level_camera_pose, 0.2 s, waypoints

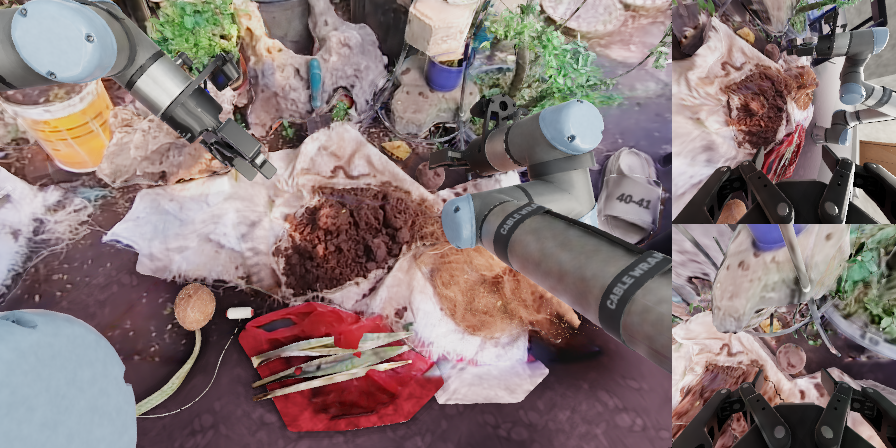R 256 651 472, -26 88 40, 96 25 7, 88. L -111 503 343, 67 66 -34, 50 -74 -46, 88. Camera 761, 1 89 45, 100 -2 0
R564663368474588540596525507088 L472626336567566466550426454088

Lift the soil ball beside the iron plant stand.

R564666368474588540596525507088 L472626336567566466549426454088
